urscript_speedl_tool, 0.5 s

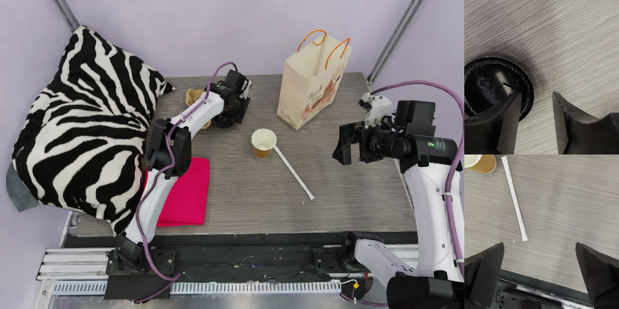R 310 621 365, -24 73 63, 96 9 26, 87. L -8 820 628, 22 85 47, 91 -1 -42, 37. Camera 856, -2 87 50, 100 3 0

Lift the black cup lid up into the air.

speedl(in_tool([0.000, 0.000, 0.000, 0.00, 0.00, 0.00]), a=5) # right
rq_move(0) # right
speedl(in_tool([-0.006, -0.001, 0.011, 0.00, 0.00, 0.00]), a=5) # left
rq_move(165) # left
